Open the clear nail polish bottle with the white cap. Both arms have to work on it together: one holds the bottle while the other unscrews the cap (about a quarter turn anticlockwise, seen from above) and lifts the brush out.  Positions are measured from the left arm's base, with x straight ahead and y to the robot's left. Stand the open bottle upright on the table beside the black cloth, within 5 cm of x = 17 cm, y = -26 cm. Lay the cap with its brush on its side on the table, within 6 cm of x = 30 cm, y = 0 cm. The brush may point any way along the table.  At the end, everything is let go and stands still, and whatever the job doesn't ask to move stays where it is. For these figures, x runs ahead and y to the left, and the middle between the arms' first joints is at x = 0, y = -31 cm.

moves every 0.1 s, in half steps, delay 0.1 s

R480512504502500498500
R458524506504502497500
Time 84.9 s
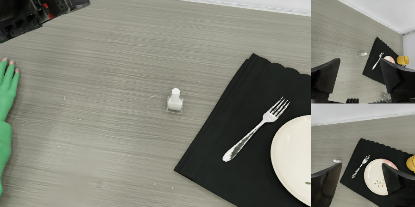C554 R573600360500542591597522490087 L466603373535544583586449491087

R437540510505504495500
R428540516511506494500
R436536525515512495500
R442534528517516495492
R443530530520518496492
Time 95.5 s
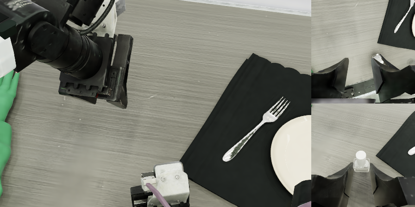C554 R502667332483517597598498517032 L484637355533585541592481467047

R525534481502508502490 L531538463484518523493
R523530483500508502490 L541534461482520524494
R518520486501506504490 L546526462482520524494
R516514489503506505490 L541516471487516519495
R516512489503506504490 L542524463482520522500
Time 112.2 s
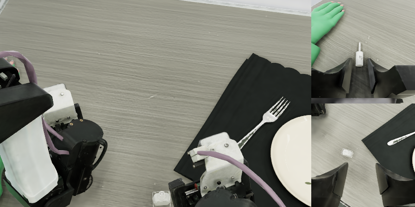C554 R519655323469547583593497537059 L453675371466523591594500535031

R496454519515508515500 L493506495497498507500
R496454519515508515500 L493506495497498507500
R496454519515508515500 L495492493497498507500
R496454519513508516500 L494476491497498507500
R496454519513508516500 L496454489497498507500
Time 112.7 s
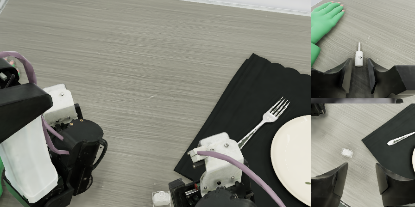C554 R519655323469547583593497537059 L453674370466523591594501535031

R496456519513508514500 L495444487499498506500
R496460519513508514500 L493452485496496509500
R496460519513508514500 L489480488492496512500
R496460519513508514500 L488488490491494514500
R495460517513508514500 L493486497494494511500
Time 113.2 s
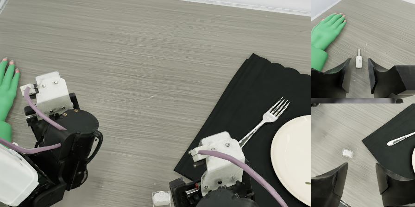C554 R519654323468546583593497537059 L453664368468523592594500533031

R495460517513508514500 L498474500497494507500
R496460519513508514500 L501466506502494502500
R496460519513508514500 L502468508502494502500
R496460519513508514500 L501472506503494504500
R496460519513508514500 L502472508503494504500
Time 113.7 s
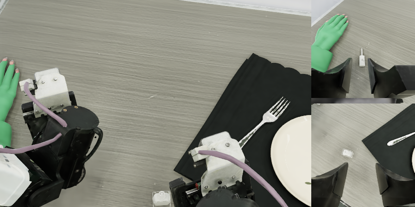C554 R519654323468546583593497537059 L452662367467524591594503533031

R496460519513508514500 L504468507502494502500
R497464517513506512500 L504470509504494501500
R498472513510506508500 L504476509504494501500
R500484508505504505500 L502484508502494502500
R501494504 L502486508502494502500
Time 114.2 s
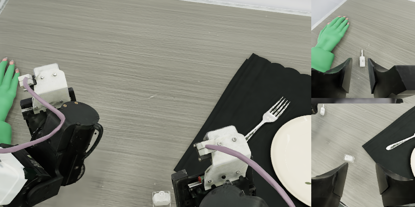C554 R519650325468541586594500535059 L452659367467525591594504533031

R498496502 L502484510504494501500
R498496502 L504482511506494499500
R498496502 L507480513506494499500
R498496502 L505480513506494499500
R498496502 L504480511506494499500
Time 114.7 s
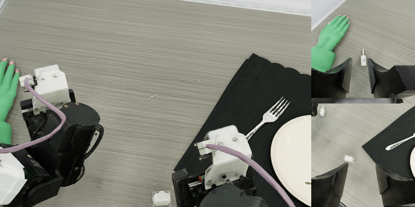C554 R519650325469540586594500534059 L452660367466526591594505533031

R498496502 L504482511508494498500
R498496502 L504482511508494498500
R498496502 L504480511508494498500
R498496502 L504480511508494498500
R498496500 L504480511508494498500
R496496501 L504480511508494498500
R496498501 L504482511508494498500
R496498501 L506482511506496499500
R496498501 L506488509
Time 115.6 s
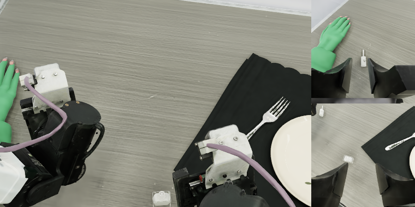C554 R519650325469540586594500534059 L452659367465524591594505535031

R496498501 L504494507
L503494505
L503494505
L503496505
L503496505
L503496505
L503494505
L503496505
L503496505
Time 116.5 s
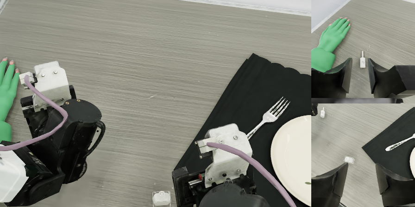C554 R519649325469540586594501534059 L452658367465524591594504535031

L503498504
L503496504
L503496504
L503496504
L503498504
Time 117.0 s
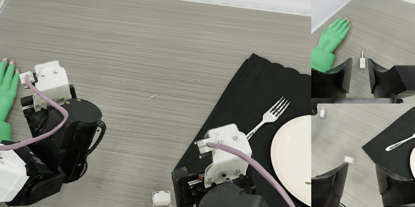C554 R519650325469540586594501534059 L452658368465524591593504535031

L503498504
L503498504
L503496504
L503498504
L503496504
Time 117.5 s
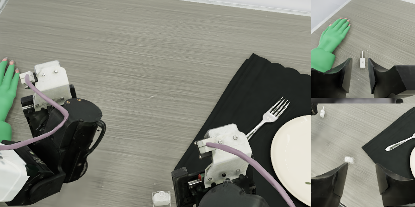C554 R519650325469540586594501534059 L452658368465523591593504535031

hold
hold
hold
hold
hold
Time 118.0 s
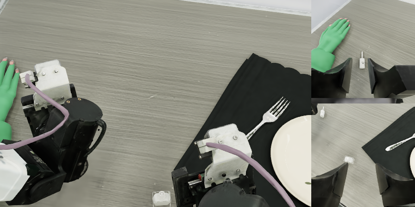C554 R519650325469540586594501534059 L452658368465523591593504535031

done
